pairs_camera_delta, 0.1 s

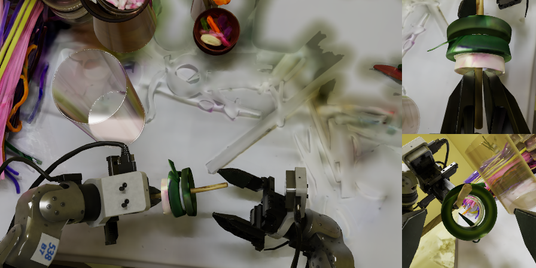R 32 88 745, -89 -40 -22, 10 -65 75, 81. L -68 90 733, 73 1 69, 15 97 -17, 7. Camera 864, 2 -16 -99

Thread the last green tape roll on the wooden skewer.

R: position x=+15 y=+0 z=+1 rotation rx=-0.7 ry=+0.2 rz=+0.7 grip=+1 | L: rotation rx=+0.0 ry=-0.1 rz=+0.0 grip=-7
